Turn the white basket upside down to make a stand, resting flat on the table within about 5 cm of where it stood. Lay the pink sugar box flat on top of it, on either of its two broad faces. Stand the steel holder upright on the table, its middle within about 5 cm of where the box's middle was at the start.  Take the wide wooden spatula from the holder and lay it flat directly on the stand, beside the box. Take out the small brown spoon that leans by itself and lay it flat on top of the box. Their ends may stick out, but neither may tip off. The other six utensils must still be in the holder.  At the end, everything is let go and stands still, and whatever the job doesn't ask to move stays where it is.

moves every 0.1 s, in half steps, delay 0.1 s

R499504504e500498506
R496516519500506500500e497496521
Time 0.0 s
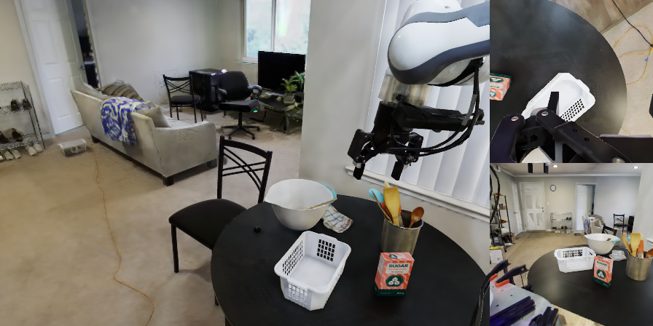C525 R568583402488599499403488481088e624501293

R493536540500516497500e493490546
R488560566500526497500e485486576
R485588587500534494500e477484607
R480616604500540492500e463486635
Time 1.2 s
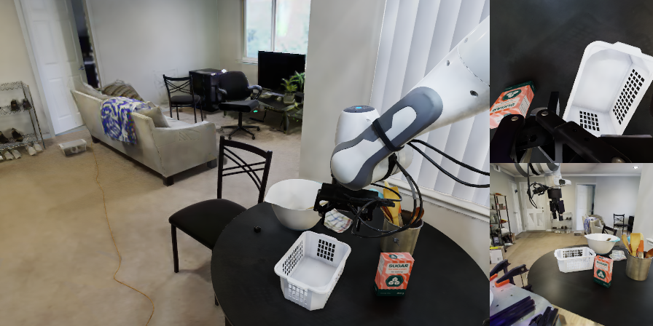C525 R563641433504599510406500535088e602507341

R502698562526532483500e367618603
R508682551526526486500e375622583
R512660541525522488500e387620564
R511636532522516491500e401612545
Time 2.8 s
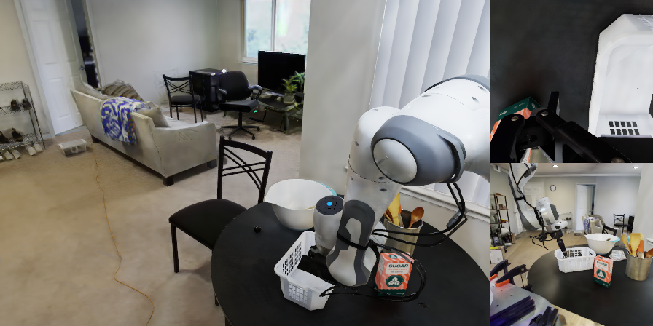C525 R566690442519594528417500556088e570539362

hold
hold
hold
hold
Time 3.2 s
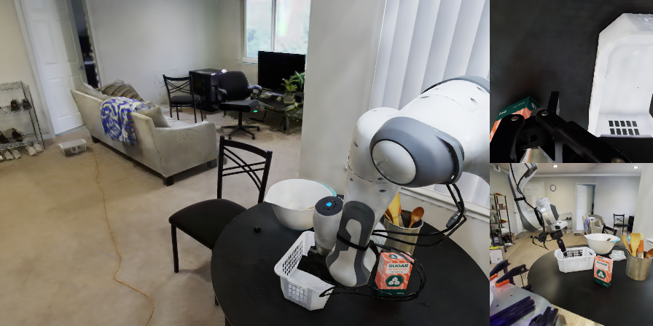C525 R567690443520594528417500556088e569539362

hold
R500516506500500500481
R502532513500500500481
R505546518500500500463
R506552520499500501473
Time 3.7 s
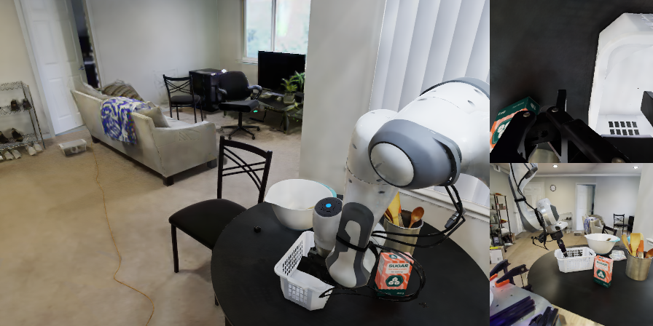C525 R567692443520594529417501556071e569541362

R506552520499500501482
R503538514499500504491
R500532511499500504488
R498526509499500504488
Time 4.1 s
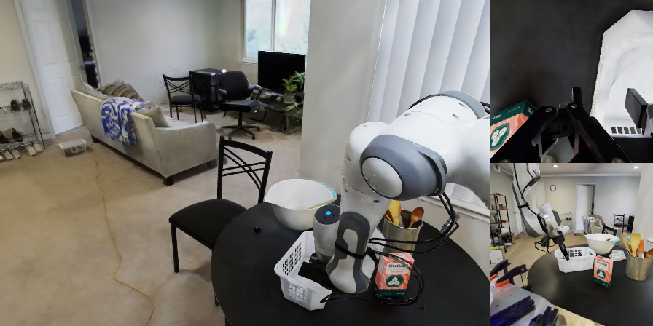C525 R569699446520593529417501555048e567547365

R496524507497500503488
R497524506
R496522504
R499522504
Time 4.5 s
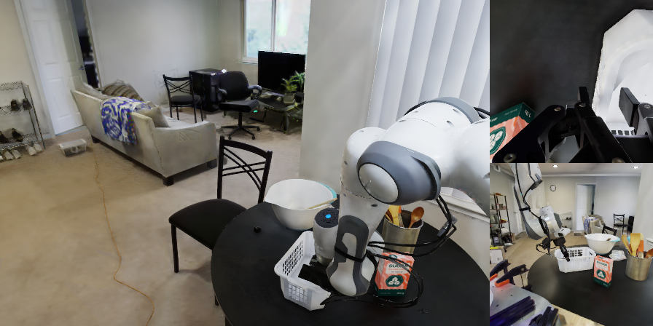C525 R569701447521593530416501555036e567549367

R499522504
R497518503
R496514502
R494508500
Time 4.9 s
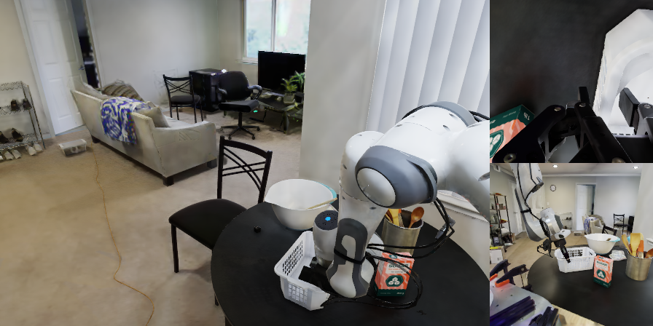C525 R569703447521593529416501555036e567551368

R494506500
R497504500
hold
hold
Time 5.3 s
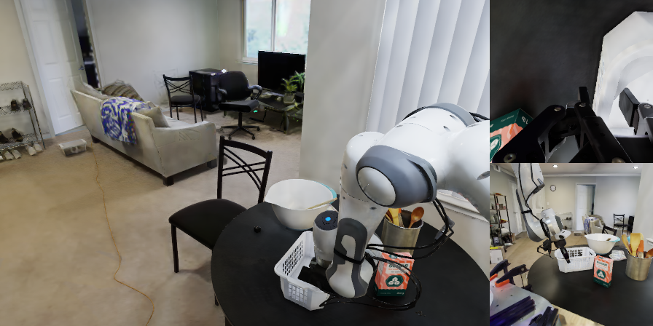C525 R569704447520594529417500556036e568552369

hold
hold
hold
hold
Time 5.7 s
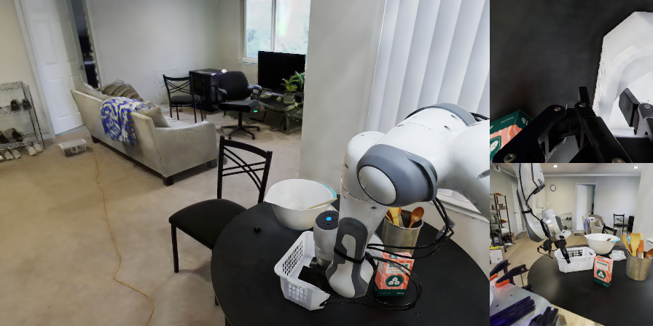C525 R569705448519594528417500555036e568552369

hold
hold
hold
hold
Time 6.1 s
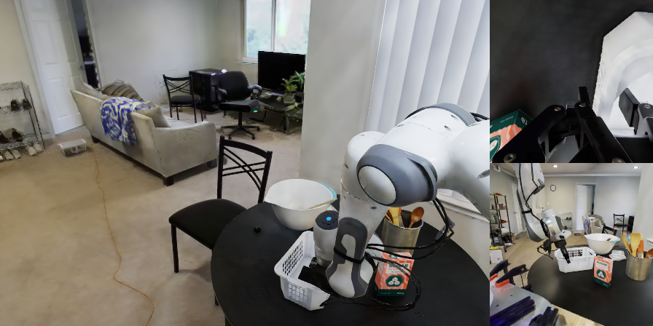C525 R569705448519594528417500555036e568552369

hold
hold
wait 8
R500498497500502500464
R501498499500502500464
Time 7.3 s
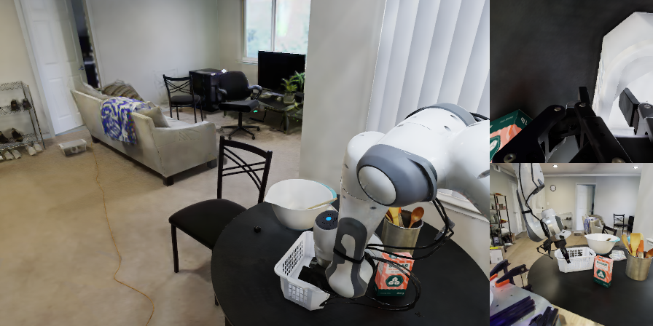C525 R568704448519594528417500555034e568552369

R501498499500502500468
R501498499500500500478
R501498499500500500486
R503500497500500500487
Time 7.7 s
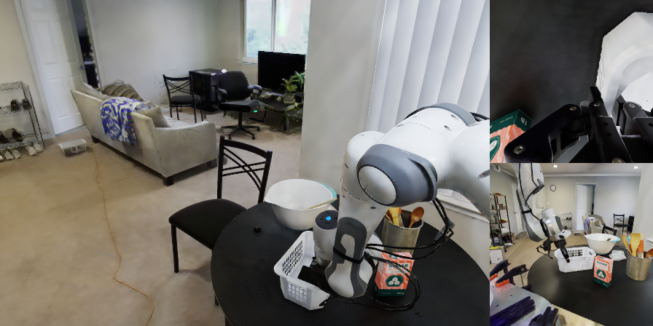C525 R568704448519594528417500555014e568552369

R503502497500500500487
R504502496
R504502498
R504502498
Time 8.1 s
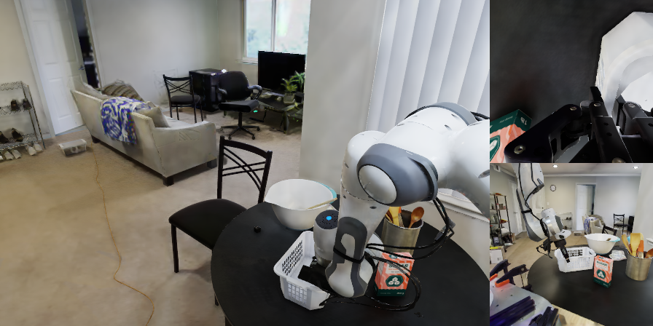C525 R568704448519594529417500555013e568551369

R504502498
R504502498
R504502498
R503502500
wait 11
R503478500498498496490
R503454500498494496490
R501438499491482489490
R500424497487468482490
R496416499484458479490
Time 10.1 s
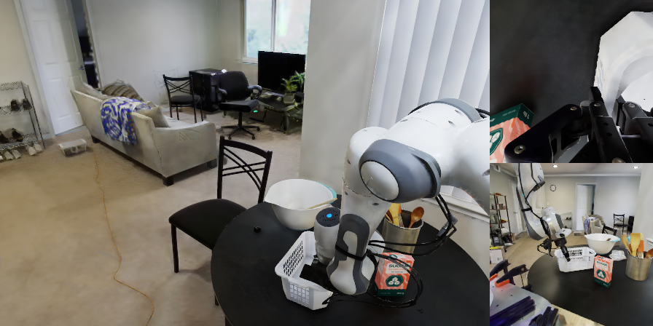C525 R570701447521594527414504552013e569549368

R490412502484454479490
R487412502482454481490
R486414503482454481490
R485414502482452481490
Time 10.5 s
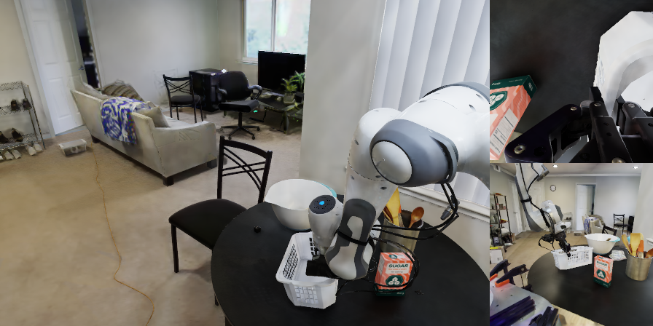C525 R571692446528593524407520531013e572541366

R485414502482452481490
R486414503482452481490
R485414505482452481490
R485414505482452481490
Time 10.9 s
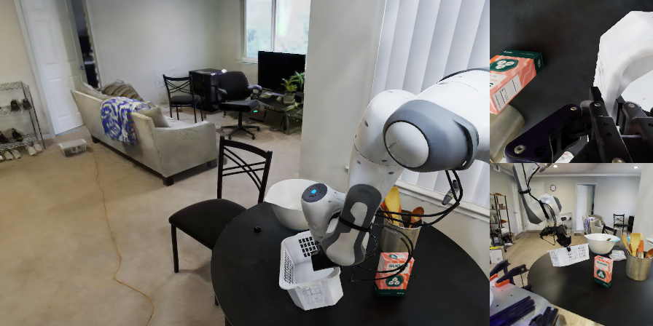C525 R571683446535591523406534506013e575534363

R485414508484452479490
R483414509484454479490
R483414509484454479490
R482414513485452478490
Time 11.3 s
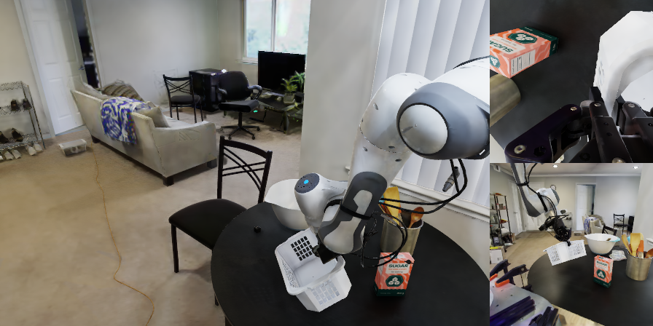C525 R572673446541588523413546481013e578529360

R481414515485452478490
R481412518486452476490
R478412518488452475490
R477412522486454474490
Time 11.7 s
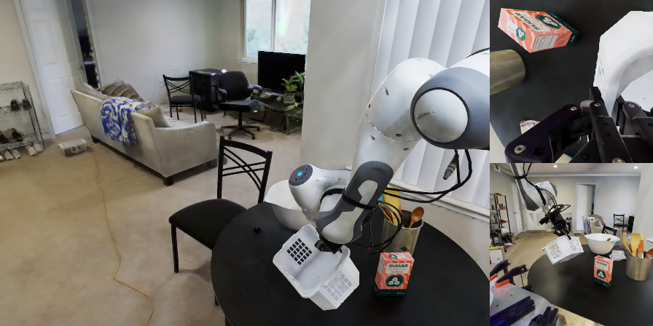C525 R572664446547584526427554457013e580524357

R473412524488454472490
R473412529488454472490
R470412532489454474490
R472414537489454471490
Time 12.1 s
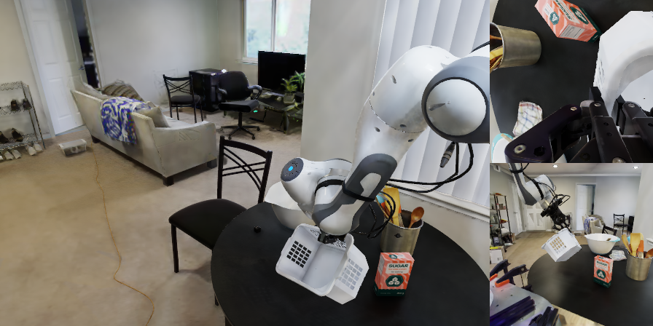C525 R572654448554579531448560439013e581521353

R471414541489454471490
R468418547490454469490
R465420550490456469490
R463428558492456468490
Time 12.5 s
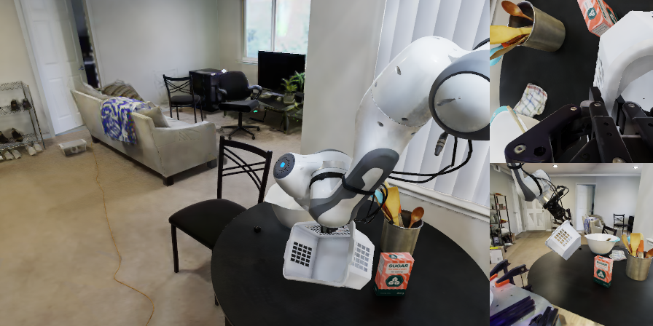C525 R571644453558571539474562426013e581520351

R460434564490458466490
R458446572492458465490
R455458578493458463490
R452476584494460462490
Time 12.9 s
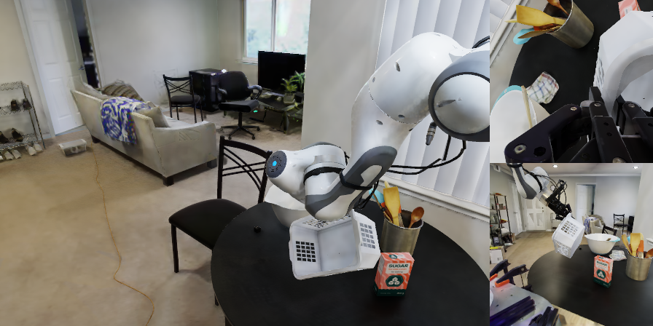C525 R569636460561563547501559420013e580520351

R451490588494460459490
R451504591495462458490
R450512593497462456490
R450520593500464456490
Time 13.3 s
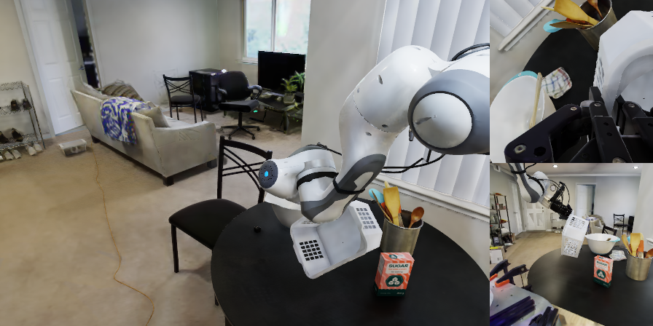C525 R566636470563553557528553420013e575526354

R450524593501464455490
R450530590502466453490
R450534587501468452490
R448542583504470452490
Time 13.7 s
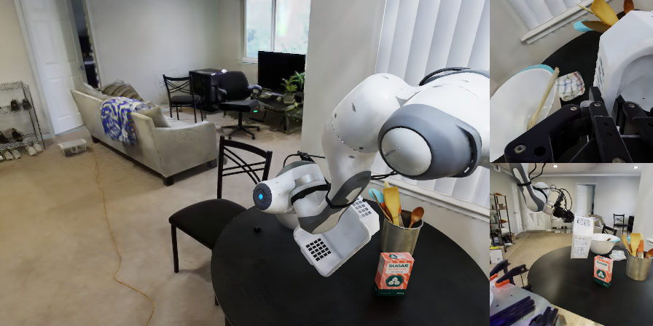C525 R563642481563538568555540427013e568539359

R447546581505470450490
R448554577506472449490
R449558573508474447490
R452560567511478450490
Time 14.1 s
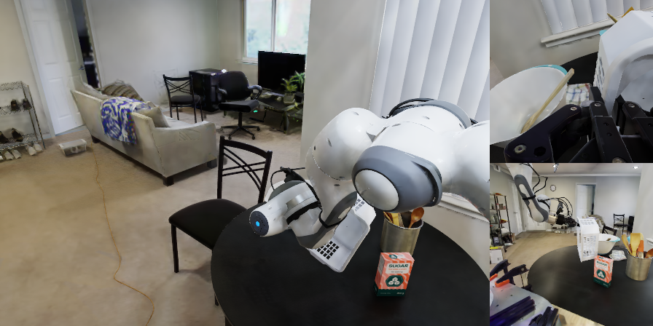C525 R560650489561522576572525435013e562554363

R453558557511480456490
R454550550511484461490
R458530537509488473490
R460522531508490477490
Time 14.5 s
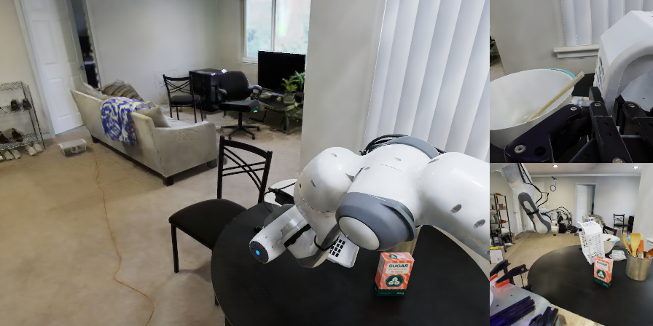C525 R558659494558508581580511441013e558569365

R464516527506492481490
R468516523505492483490
R471516520506494484490
R472518515505494486490
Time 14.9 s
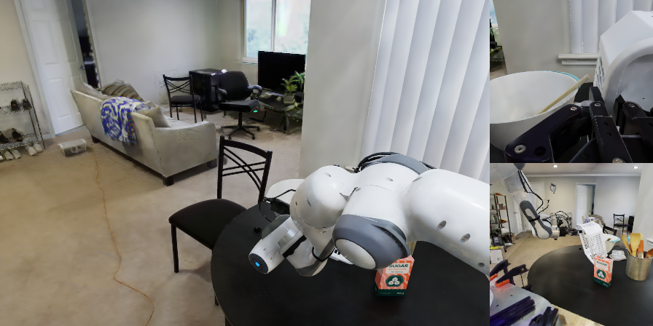C525 R557662496557502582582506443013e557577365

R472518515505494486490
R474518514505494486490
R474516514505494488490
R475510512505496491490
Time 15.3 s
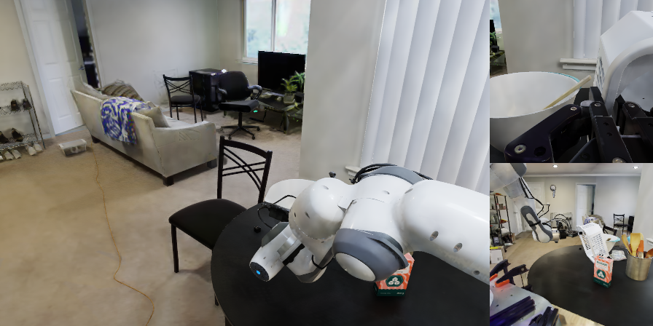C525 R557665497556497583583502444013e557583365

R474504511503496494490
R475500510
R476496508
R479496508
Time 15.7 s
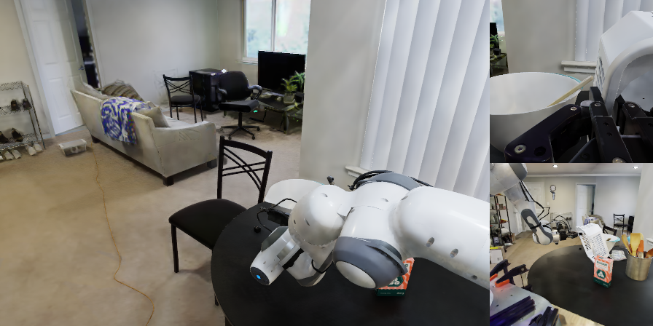C525 R556666497555495583584500445013e557586365

R480498506
R483500506
R489502503
R496502502
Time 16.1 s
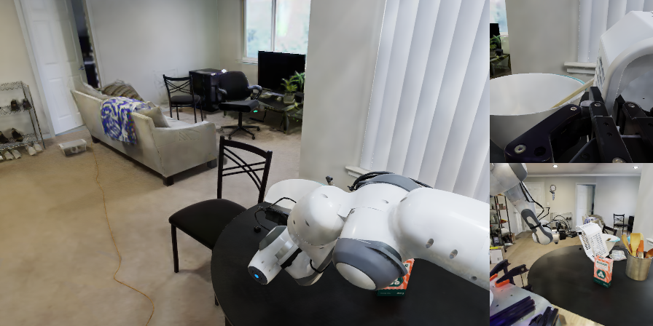C525 R554666498554494584584500446013e557587365

hold
hold
hold
hold
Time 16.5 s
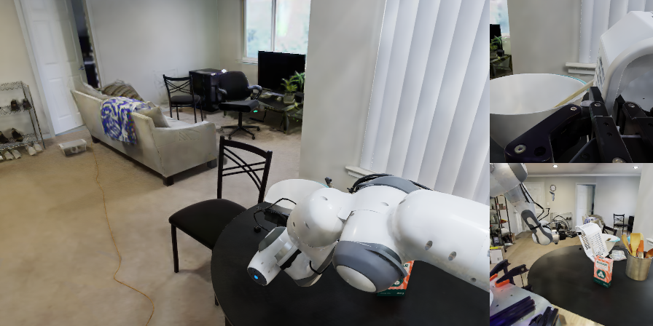C525 R553666498554494584584500446013e558588365

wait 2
R501514499
R500526497
R498540496
R497552494
R498550496
R498544496
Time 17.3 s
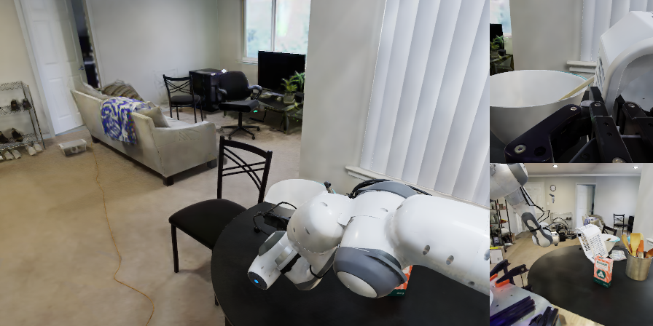C525 R553670498553493585585499447013e558591365

R492538485493504507490
R486534474486504512490
R479530464481504515490
R477530457475504518490e492440503
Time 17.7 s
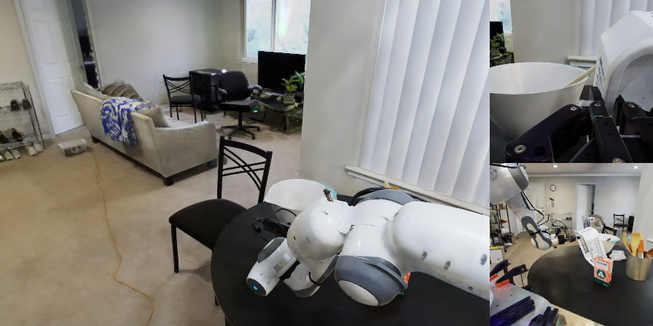C525 R551674496553495585585499447013e558594365

R477538449470504521490e492430503
R476546443467504524490
R484538444471502520514
R491528445477500517514
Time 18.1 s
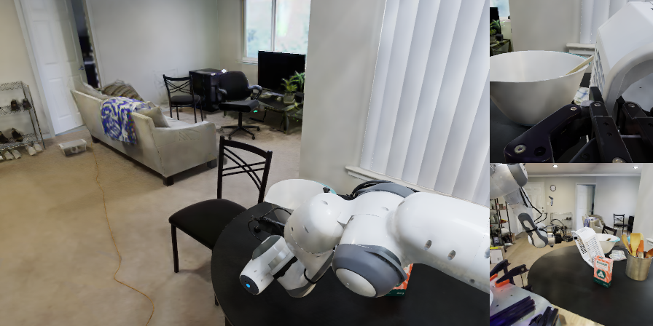C525 R547676492554504584584500446013e557589365

R490524437479500514535
R490516428483500512527
R480522416485500513528
R474530408486500515519
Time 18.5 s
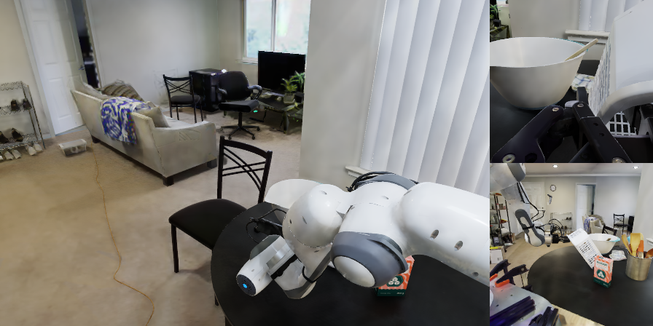C525 R545678485554510584584498446047e555584363

R472550406485500516510
R474566410484502515500
R477572422484502515500
R477580430484502518500
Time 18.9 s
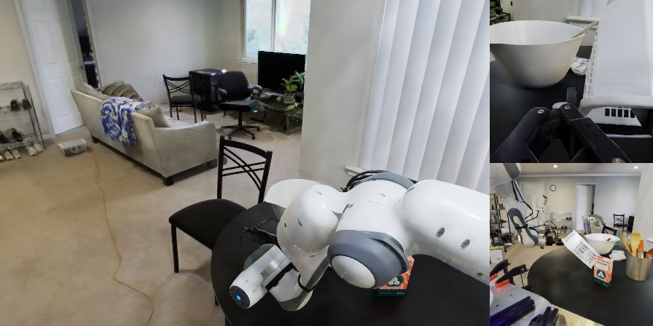C525 R540684476553516583585497447058e553582360

R478586436484502518500
R475596439482502519500
R480580451487502518500
R477584457485502519500
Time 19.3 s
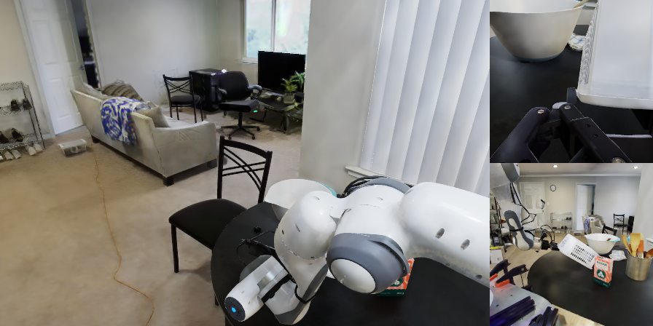C525 R537695467552525582585497447058e552584359

R474590460482502519500
R473598459481502521500
R473606459478504521500
R473610459477504522500
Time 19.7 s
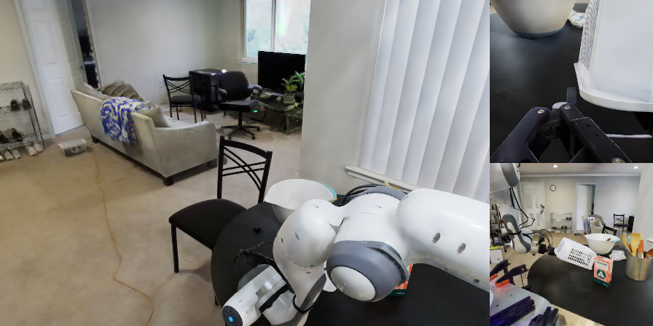C525 R534704462551531580585497447058e552588359

R476594467480504519500
R478584474481502518500
R478578477482502516500
R479566478485502513500
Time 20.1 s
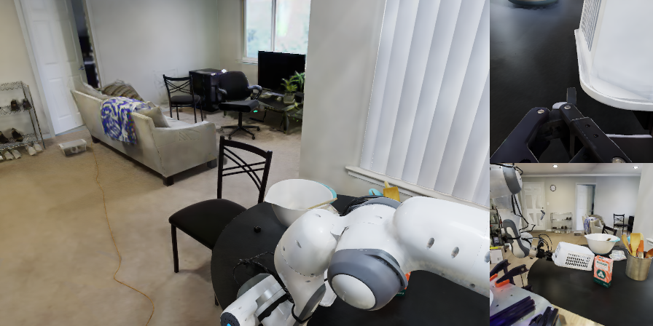C525 R532715458550540577584499446058e554594359

R481558480488502510500
R482546478490502507500
R481538477490500507500
R478530471493500507500
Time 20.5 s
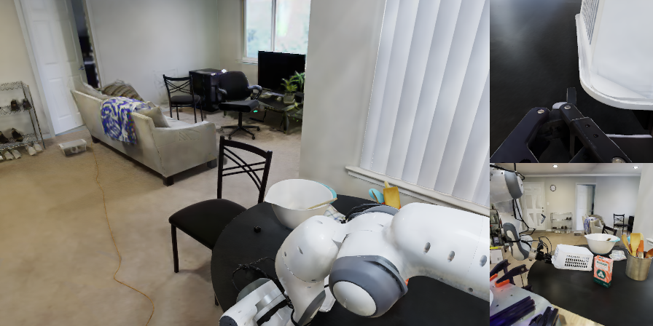C525 R530720456549543576584499446058e555598359

R473524464493502507500
R467518453493502507500
R462514443495502506500
R459500435495502506500
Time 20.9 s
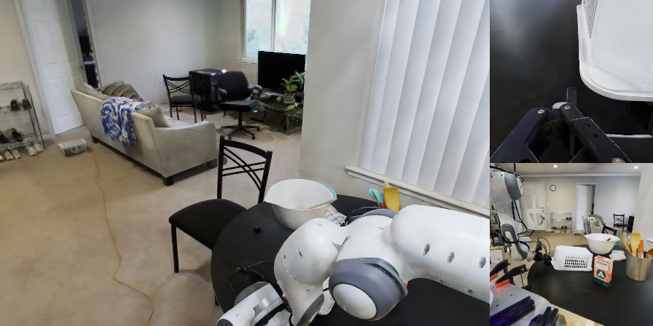C525 R528722453548545575584500446058e554598359

R459486429493502505500
R465446432490502507506
R473408437485504511506
R487368447479506514511
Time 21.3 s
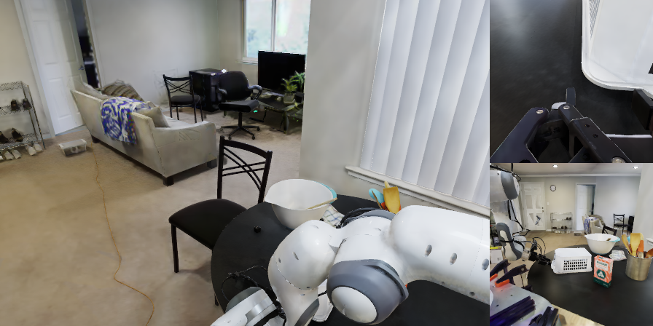C525 R521721446546547575585500448062e552595356

R497344451474506517506
R507336452470504518509
R516336453465502520500
R524388451469502515500
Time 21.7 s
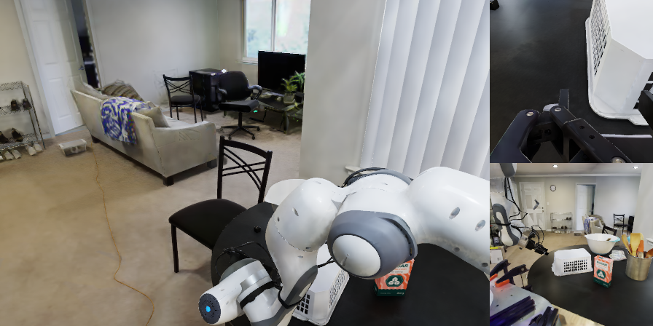C525 R517699446545554572584501446073e552573357

R523438448475502512500
R522484447482500508500
R513510447486500506500e505464488
R507518454489500506500
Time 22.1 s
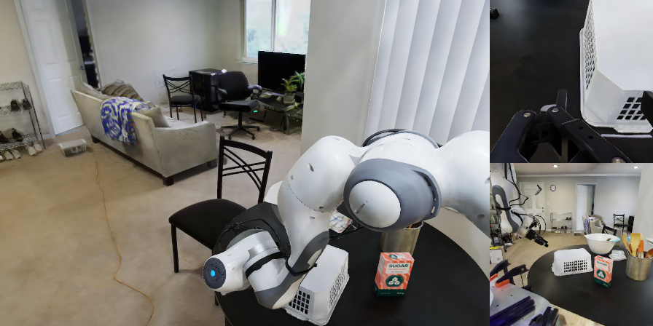C525 R519686444544560567584499446075e556557358

R500512462490500507500
R499502475495500506500
R499494486
R501492496
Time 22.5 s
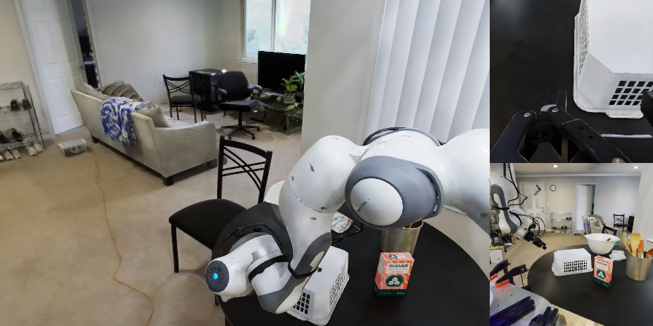C525 R519689440542564564584499446075e556555358

R503494500
hold
hold
R499504501
